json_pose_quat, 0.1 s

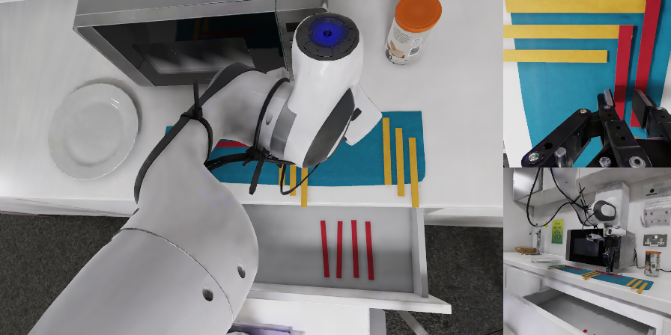R 518 -199 28, 0 0 -100, 100 1 0, 26. Camera 293 -198 714, 20 21 -96, 5 -98 -20
{"arm": {"position": [0.518, -0.199, 0.028], "rotation": [0.002, -0.704, -0.711, 0.000], "gripper": 0.026}}

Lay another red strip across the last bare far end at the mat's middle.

{"arm": {"position": [0.467, -0.200, 0.044], "rotation": [0.003, -0.629, -0.777, 0.000]}}
